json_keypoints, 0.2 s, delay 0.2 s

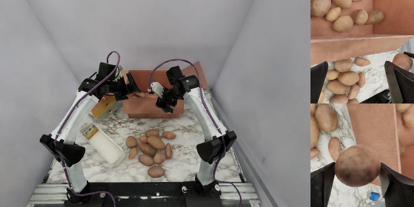R 377 -141 281, 31 44 -84, 94 -28 20, 68. L 437 46 320, 60 -48 -65, -5 -82 56, 92. Camera -59 -59 851, 62 -3 -78, -5 -100 0
{"right": {"points": [340.5, -194.0, 381.8, 335.6, -128.4, 272.2, 418.7, -153.0, 289.4]}, "left": {"points": [365.8, 103.5, 397.5, 434.7, 0.4, 351.3, 439.8, 92.5, 288.3]}}

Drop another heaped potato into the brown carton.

{"right": {"points": [358.2, -201.7, 395.0, 385.1, -137.3, 294.5, 427.0, -157.3, 304.1]}, "left": {"points": [319.6, 96.5, 367.6, 383.8, 12.0, 288.4, 378.4, 117.3, 250.7]}}
